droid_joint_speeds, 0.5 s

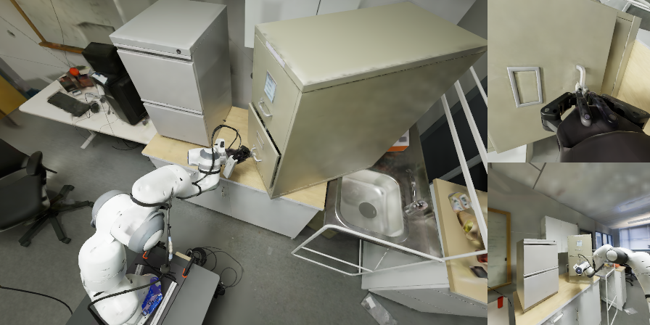R joints -19 25 9 -100 -109 141 32, 775 -256 336, 63 -70 -34, -23 25 -94, 13. Camera 158 -443 1224, 51 21 -83, 38 -92 0

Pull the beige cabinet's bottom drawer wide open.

[0.10, -0.27, 0.07, -0.38, 0.06, -0.15, 0.11, 1.00]
